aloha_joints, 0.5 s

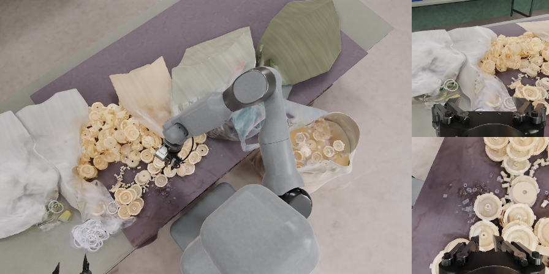R joints -125 -67 69 103 66 -15 -33, 388 -1 58, -10 33 -94, 96 29 0, 22. L joints 136 -51 -111 -123 -56 31 47, 303 449 243, 78 -30 -56, -37 -93 -2, 88. Camera 121 6 1201, 23 -19 -95, -64 -77 0
[2.369, -0.886, -1.940, -2.147, -0.983, 0.540, 0.825, 1.00, -2.174, -1.171, 1.210, 1.802, 1.149, -0.261, -0.576, 0.26]

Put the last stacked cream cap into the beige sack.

[2.369, -0.886, -1.940, -2.147, -0.983, 0.540, 0.825, 1.00, -2.239, -1.199, 1.203, 1.779, 1.134, -0.254, -0.530, 0.26]
